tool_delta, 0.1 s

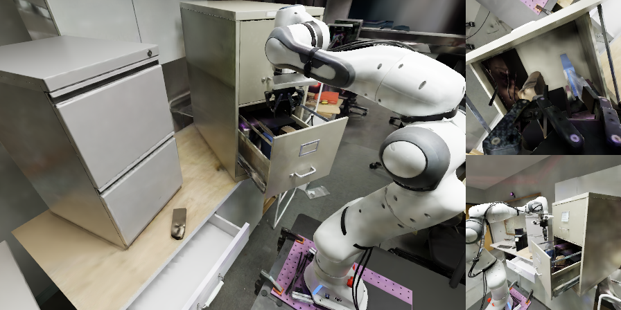R 190 391 779, 9 100 5, -100 9 -4, 53. Camera 839, 0 60 80, 100 0 0

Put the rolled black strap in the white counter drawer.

R471441547504506505500
